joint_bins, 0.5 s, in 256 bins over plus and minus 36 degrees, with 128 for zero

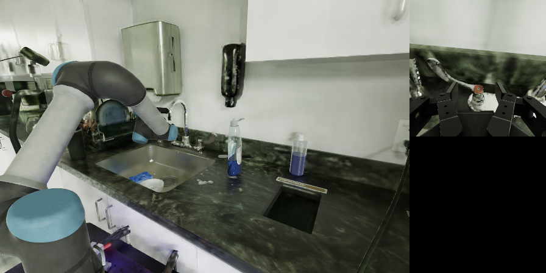R joints -158 -44 83 -185 -102 8, 772 394 104, 83 10 -55, 12 -99 0, 55. Camera -109 -457 410, 79 54 -28, 56 -83 -1

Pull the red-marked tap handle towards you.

127 131 122 131 129 127 165
